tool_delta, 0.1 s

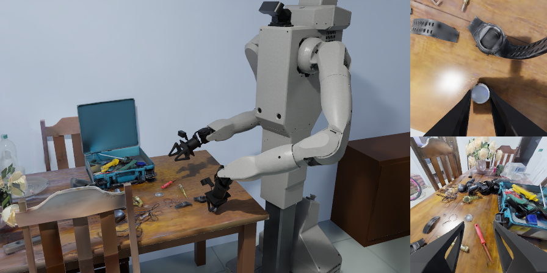R -159 735 1714, -76 35 -55, -59 -4 80, 56. L 35 880 1463, -25 93 29, 76 0 65, 34. Base. Head -23 60. Camera 894, 0 34 94, 100 0 0

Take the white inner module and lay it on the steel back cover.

R500500500500500500499 L503505499496502499495 E500500
